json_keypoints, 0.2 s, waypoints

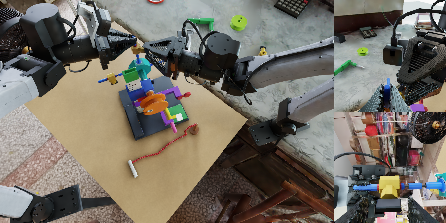R 267 -40 257, 61 79 1, -5 5 -100, 40. L 291 -5 288, 3 -98 -18, -100 -3 1, 8. Camera -83 15 709, 36 -10 -93, -32 -95 -2
{"right": {"points": [194.0, -135.2, 255.8, 269.1, -42.0, 286.9, 265.9, -38.8, 227.2]}, "left": {"points": [286.8, 113.2, 309.8, 276.9, -5.2, 288.4, 304.4, -4.3, 288.2]}}

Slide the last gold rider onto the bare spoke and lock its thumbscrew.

{"right": {"points": [180.6, -162.7, 246.4, 258.4, -68.8, 280.3, 253.4, -70.2, 199.9]}, "left": {"points": [286.6, 113.2, 309.9, 278.8, -5.2, 288.4, 302.5, -4.3, 288.2]}}
